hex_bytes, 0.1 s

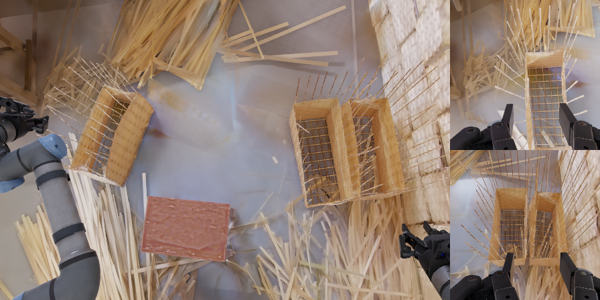R 388 1098 3, -7 79 61, 99 0 12, 49. L -745 1235 367, 6 87 49, 94 11 -32, 48. Camera 1512, -9 98 19, 100 10 0

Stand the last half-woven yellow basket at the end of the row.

8008008008008008007268167D589D80080080072F
